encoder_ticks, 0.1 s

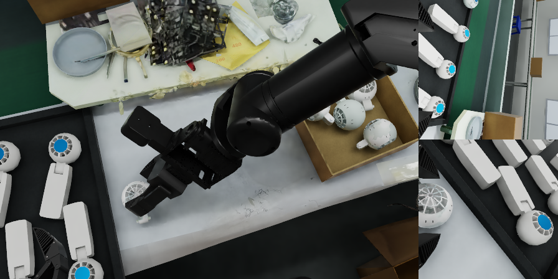R joints 70 -151 -45 -108 -136 7 -10, 451 24 44, 25 58 -78, 52 -76 -39, 70. L joints 3 7 8 -156 15 77 -3, 474 224 200, 94 -14 -30, -14 -99 2, 94. Camera 233 21 889, 24 -19 -95, -61 -79 0
2845,329,1531,820,497,2124,1936,70,2077,2132,2144,271,2221,2920,2019,94

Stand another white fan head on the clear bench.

2822,350,1532,805,494,2140,1938,70,2077,2132,2144,271,2221,2920,2019,94
